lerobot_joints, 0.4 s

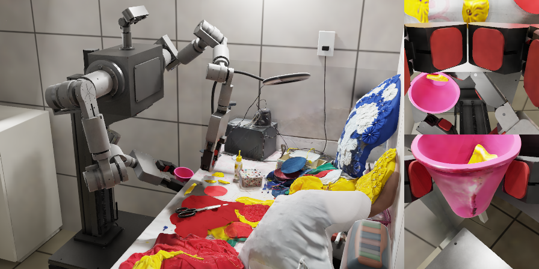R joints -78 89 138 100 129 81 100, 196 121 -53, 52 68 -51, 67 -70 -25, 56. L joints -36 110 -152 69 29 71 -70, 337 58 39, -19 -9 -98, 0 -100 9, 1. Camera 939 -1679 890, -32 88 -34, 94 34 0
{"right_j1.pos": -77.9, "right_j2.pos": 88.5, "right_j3.pos": 138.1, "right_j4.pos": 100.2, "right_j5.pos": 129.4, "right_j6.pos": 81.5, "right_j7.pos": 100.2, "right_grip.pos": 53, "left_j1.pos": -35.9, "left_j2.pos": 109.9, "left_j3.pos": -152.5, "left_j4.pos": 68.8, "left_j5.pos": 28.9, "left_j6.pos": 70.9, "left_j7.pos": -69.7, "left_grip.pos": 1}

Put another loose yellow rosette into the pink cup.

{"right_j1.pos": -77.9, "right_j2.pos": 88.5, "right_j3.pos": 138.1, "right_j4.pos": 100.2, "right_j5.pos": 129.4, "right_j6.pos": 81.5, "right_j7.pos": 100.2, "right_grip.pos": 43, "left_j1.pos": -33.7, "left_j2.pos": 111.2, "left_j3.pos": -151.3, "left_j4.pos": 65.9, "left_j5.pos": 29.7, "left_j6.pos": 71.3, "left_j7.pos": -68.5, "left_grip.pos": 0}
